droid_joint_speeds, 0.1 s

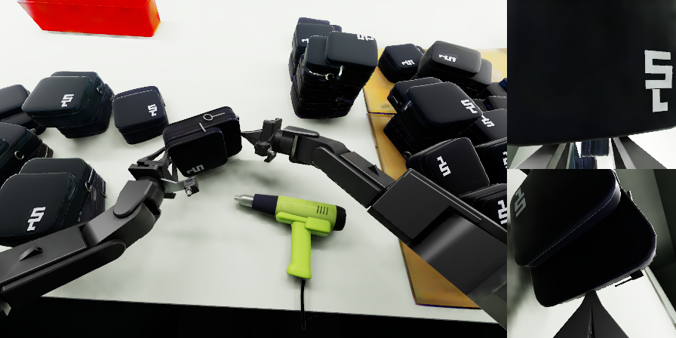R joints -30 16 49 -71 29 18 -25, 587 55 84, 36 92 -15, 61 -11 78, 0. L joints 12 -50 -62 100 -37 22 -37, 514 231 88, 97 -14 -21, -23 -13 -97, 35. Torso joints 74. Base. Camera 218 26 546, 50 0 -87, 1 -100 0

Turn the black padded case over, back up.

[0.10, 0.00, 0.01, 0.00, 0.02, -0.04, 0.00, 1.00, -0.12, 0.03, -0.03, -0.05, -0.11, 0.14, -0.03, 0.64, 0.000, 0.000, 0.000, 0.00]
